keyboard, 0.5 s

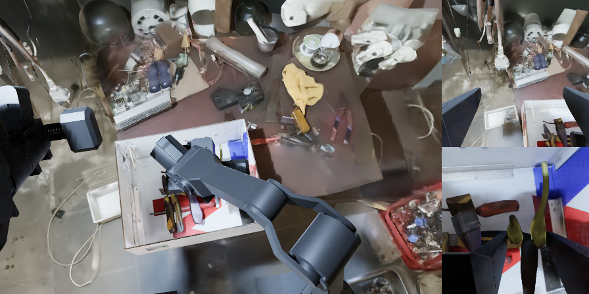R -21 763 247, 15 92 36, 98 -17 4, 37. L -282 474 250, -10 63 77, 99 -3 15, 86. Camera 866, 0 92 39, 100 0 0

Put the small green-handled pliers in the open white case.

R> a1 f45 s2 q7 l2 x12
